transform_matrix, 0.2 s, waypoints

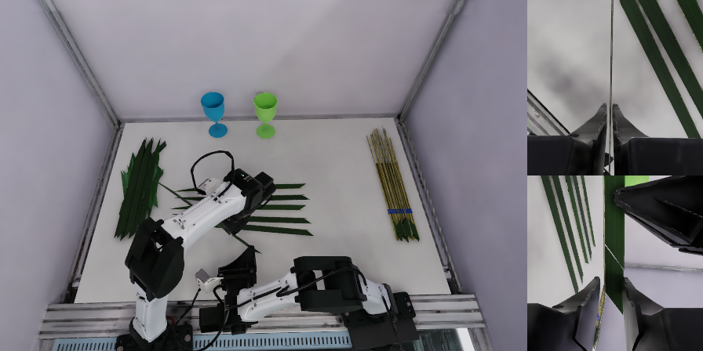R 182 30 112, 99 -4 -13, 13 -5 99, 20. L 257 78 125, 24 42 -88, 70 -70 -14, 2. Camera -132 26 985, 54 -7 -84, -14 -99 -1
right matrix: 0.042 0.127 0.991 0.182 0.998 -0.047 -0.036 0.030 0.042 0.991 -0.129 0.112; gripper: 0.020
left matrix: 0.670 0.702 0.241 0.257 0.583 -0.698 0.416 0.078 0.460 -0.138 -0.877 0.125; gripper: 0.002

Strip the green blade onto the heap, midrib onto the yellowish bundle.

right matrix: 0.045 0.130 0.990 0.185 0.998 -0.040 -0.040 0.020 0.035 0.991 -0.132 0.112; gripper: 0.011
left matrix: 0.667 0.704 0.243 0.276 0.588 -0.698 0.408 0.075 0.458 -0.129 -0.880 0.155; gripper: 0.000
